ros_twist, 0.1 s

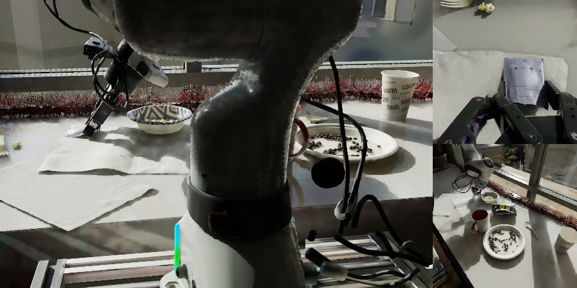R 536 220 17, -2 59 -81, 100 0 -2, 56. Camera -480 109 347, 92 -16 -35, -17 -99 1

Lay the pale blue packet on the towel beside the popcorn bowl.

twist: {linear: {x: 0.000, y: 0.000, z: 0.000}, angular: {x: 0.00, y: 0.00, z: 0.00}}
gripper: {position: 0.016}
